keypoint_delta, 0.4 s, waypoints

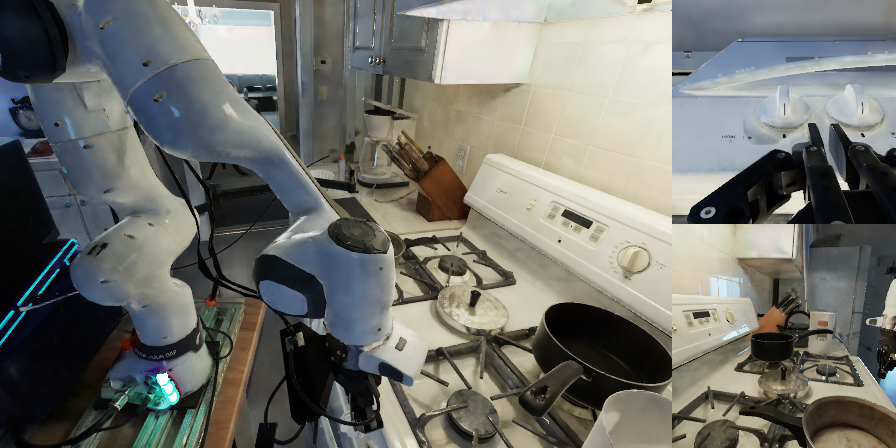R 44 520 320, 5 100 1, -27 0 96, 13. Camera 532, 1 47 88, 100 -1 0

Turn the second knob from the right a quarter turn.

R487536509501500496498500505
